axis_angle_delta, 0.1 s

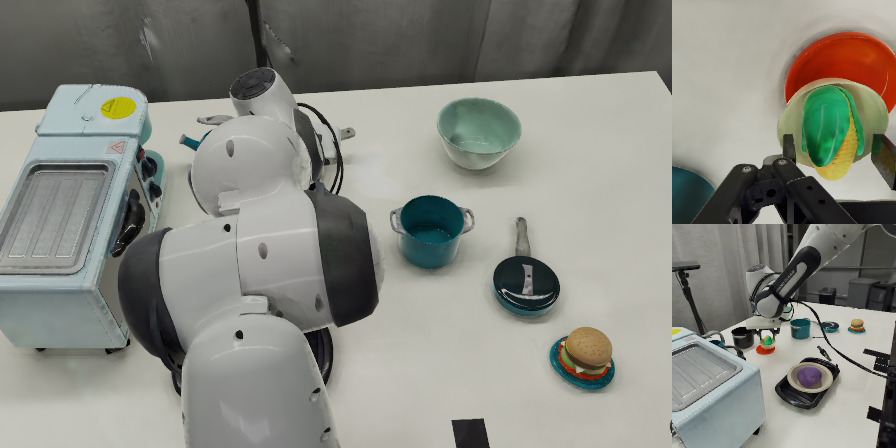R 743 -44 58, 16 -25 -96, 84 54 0, 58. Camera -26 -22 938, 63 -5 -77, -8 -100 -1

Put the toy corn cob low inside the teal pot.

position: 0.1 0.0 -0.1; rotation: 0.23 -0.84 0.50 0.2; gripper: 1.8
